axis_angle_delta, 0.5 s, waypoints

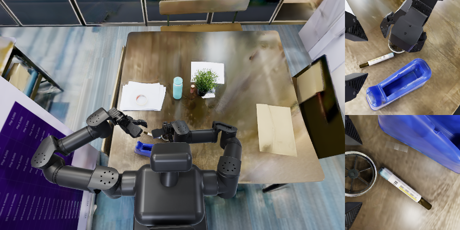R 373 18 22, 13 16 -98, 94 30 17, 99. L 337 162 199, 15 -36 -92, -68 64 -36, 59. Camera -106 0 1255, 46 -2 -89, -3 -100 1

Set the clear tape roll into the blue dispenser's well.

right position: 0.0 0.0 -0.2; rotation: 0.28 0.93 0.24 0.2; gripper: 6.6
left position: 0.0 0.0 0.0; gripper: 6.0
